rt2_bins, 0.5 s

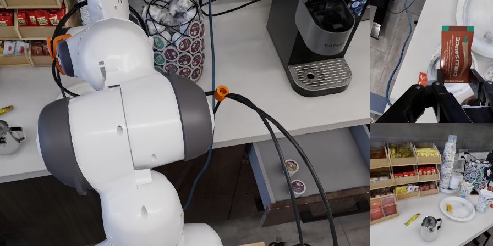R 507 34 199, -2 -1 -100, 90 44 -2, 39. Camera -212 -27 1107, 55 -8 -83, -14 -99 0

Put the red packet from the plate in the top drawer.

0 113 72 118 127 128 137 254
